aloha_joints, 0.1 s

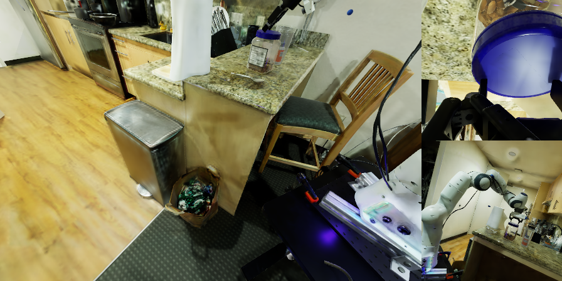R joints -34 20 30 -92 14 133 -50, 752 -37 181, 44 30 -85, -56 83 0, 74. Camera 22 617 310, 65 -36 -67, -43 -90 7
[-0.593, 0.358, 0.528, -1.610, 0.250, 2.330, -0.867, 0.84]

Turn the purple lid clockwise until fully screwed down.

[-0.506, 0.277, 0.445, -1.722, 0.140, 2.435, -0.521, 0.84]
